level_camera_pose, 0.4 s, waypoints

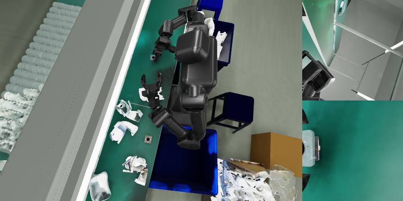R 21 1186 758, -33 94 2, -4 1 -100, 72. L -3 935 497, -11 -15 98, 91 -42 3, 94. Camera 1602, 0 96 30, 100 0 0
R505796440467594502496501400072 L499734374489485598591458503094

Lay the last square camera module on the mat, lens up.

R505793440467594502496500400081
